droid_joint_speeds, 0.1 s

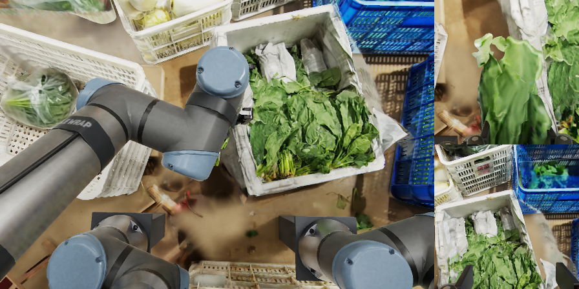R joints -72 -54 -112 -77 81 16, 378 -337 771, 47 -1 -88, -1 -100 1, 88. L joints -111 -89 -131 -50 90 -22, 317 8 429, 0 0 -100, 1 -100 0, 53. Camera 155 9 1092, 16 1 -99, 2 -100 -1

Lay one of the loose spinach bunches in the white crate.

[0.00, 0.00, 0.00, 0.00, 0.00, 0.00, 0.00, 0.77, 0.41, -0.03, -0.38, 0.00, 0.93, 0.40]
